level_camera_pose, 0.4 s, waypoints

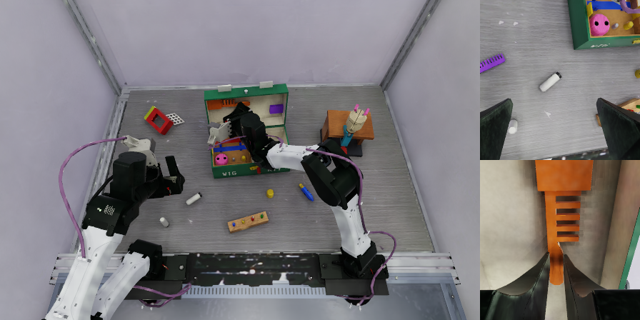R -21 785 665, -44 16 88, -2 -99 17, 14. L -226 739 362, 17 63 76, 97 -24 -1, 87. Camera 955, -2 87 50, 100 2 0
R495696416456516588498401517014 L444685341517563576597476499087

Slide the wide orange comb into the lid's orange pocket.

R486697416455516588498401517000
